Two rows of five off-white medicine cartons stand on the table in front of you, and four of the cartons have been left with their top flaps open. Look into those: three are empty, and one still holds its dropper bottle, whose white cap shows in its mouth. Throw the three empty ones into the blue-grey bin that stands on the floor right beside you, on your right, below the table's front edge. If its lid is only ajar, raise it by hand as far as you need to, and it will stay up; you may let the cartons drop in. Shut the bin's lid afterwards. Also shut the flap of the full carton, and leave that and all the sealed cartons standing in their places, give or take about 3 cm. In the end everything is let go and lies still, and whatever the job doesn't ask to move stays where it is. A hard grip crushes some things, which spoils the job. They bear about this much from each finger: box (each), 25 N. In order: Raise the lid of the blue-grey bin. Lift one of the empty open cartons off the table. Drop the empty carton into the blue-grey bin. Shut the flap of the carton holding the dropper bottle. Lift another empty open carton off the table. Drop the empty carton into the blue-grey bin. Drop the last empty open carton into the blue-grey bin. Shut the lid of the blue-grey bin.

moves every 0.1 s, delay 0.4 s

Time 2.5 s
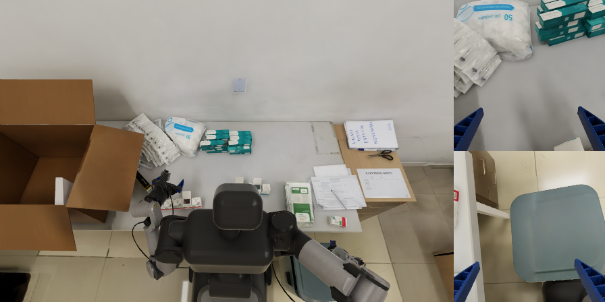C561 R632823271539592509490514402102e597694241 L423801374524558578596500471102e423791265

hold
R492514499499500499491
R485527499498500498491
R481529503500499499494
R482529503500499498489
R482532501499500497490
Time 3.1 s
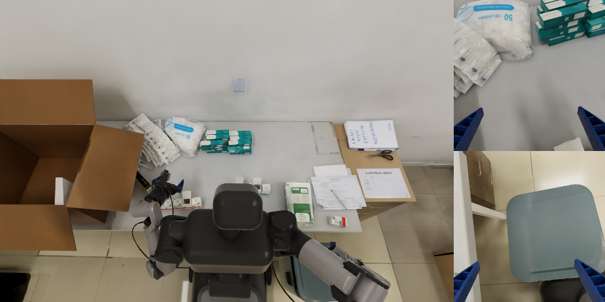C561 R632823270540591509490514401101e598695241 L423801374524558578596500471102e423791265

R481532502499500498494
R481532502500499498490
R482533501500499497490
R481533500499500498494
R481532502499500498489
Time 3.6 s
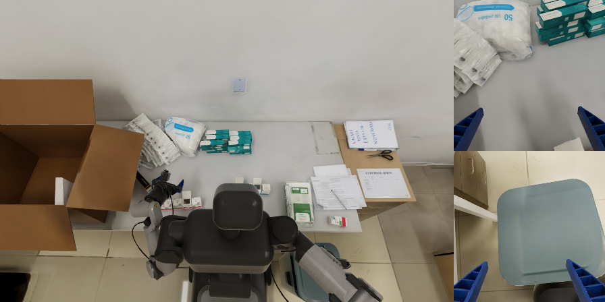C561 R623839270545589506492510401084e598716233 L423801374524558578596500471102e423791265

R481533502499499497490
R481532501499499498494
R481532500499500498493
R482531500499500497493
R480533500499500498489
